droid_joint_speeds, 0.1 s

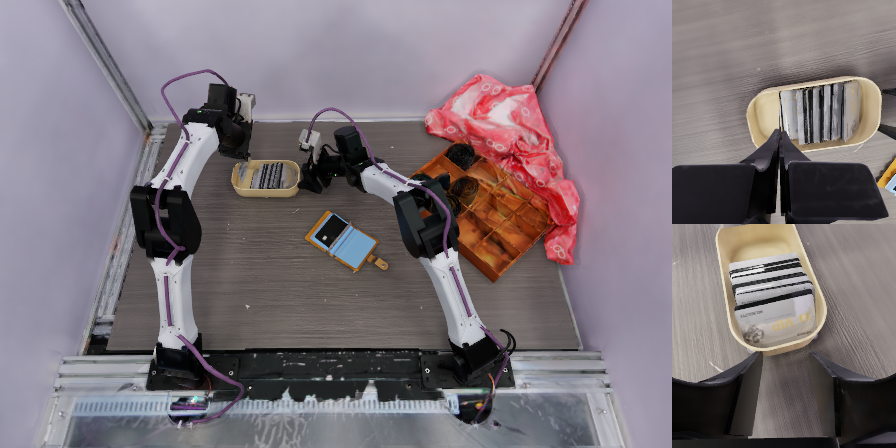R joints 27 144 110 2 -43 -23, 511 72 43, 24 89 -40, 96 -27 -1, 50. L joints -8 130 121 -48 2 3, 535 224 111, 52 -12 -85, -20 -98 1, 1. Camera -158 -29 966, 49 1 -87, -1 -100 -2

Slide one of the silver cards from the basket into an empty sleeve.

[0.00, 0.00, 0.00, 0.00, 0.00, 0.00, 0.44, -0.01, 0.02, 0.01, 0.00, -0.02, 0.01, 1.00]
